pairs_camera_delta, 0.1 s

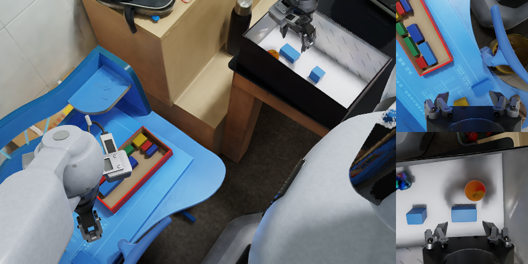R 268 -248 1050, 13 29 95, -67 -68 30, 69. L -230 185 783, -16 49 86, 41 82 -40, 78. Camera 912, 0 -41 -91

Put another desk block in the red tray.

R: position x=+0 y=+0 z=+0 grip=+1 | L: position x=-9 y=+5 z=-11 rotation rx=-0.1 ry=-3.3 rz=-7.3 grip=+1
